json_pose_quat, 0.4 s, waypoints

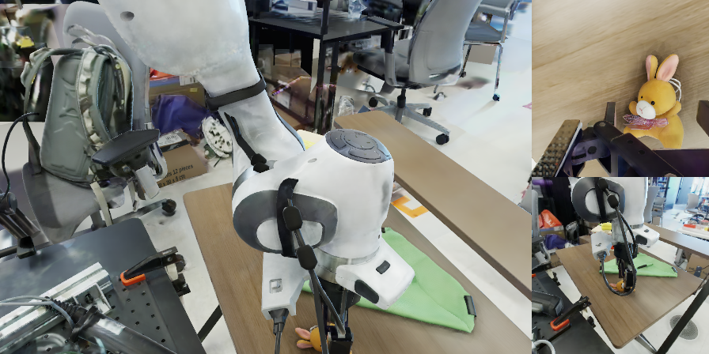R 512 -110 28, -1 -1 -100, 48 88 -2, 76. Camera 265 -365 579, 39 71 -59, 88 -48 0
{"arm": {"position": [0.512, -0.110, 0.028], "rotation": [0.005, -0.250, -0.968, 0.007], "gripper": 0.076}}

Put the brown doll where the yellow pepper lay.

{"arm": {"position": [0.515, -0.110, 0.021], "rotation": [0.002, -0.244, -0.970, 0.000], "gripper": 0.072}}
